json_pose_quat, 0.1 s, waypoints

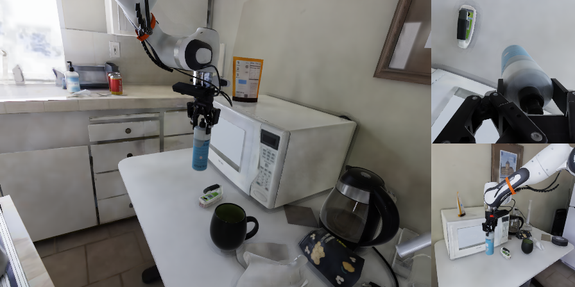R 669 70 236, 0 0 -100, -10 99 0, 62. Camera 69 -517 526, 71 60 -38, 67 -74 9
{"arm": {"position": [0.669, 0.070, 0.236], "rotation": [0.001, 0.050, -0.999, -0.002], "gripper": 0.062}}

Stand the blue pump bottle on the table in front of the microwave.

{"arm": {"position": [0.678, 0.148, 0.211], "rotation": [0.001, 0.046, -0.999, -0.002], "gripper": 0.021}}
